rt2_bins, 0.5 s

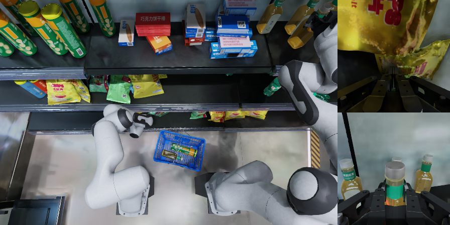R 594 -533 613, 94 -23 -25, -23 -97 2, 24. L 621 224 -324, 86 -22 -46, 45 -8 89, 1. Camera 0 45 1150, 36 0 -93, -1 -100 0

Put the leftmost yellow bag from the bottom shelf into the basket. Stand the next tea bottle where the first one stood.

0 127 144 109 128 128 135 240 131 141 128 127 128 134 255
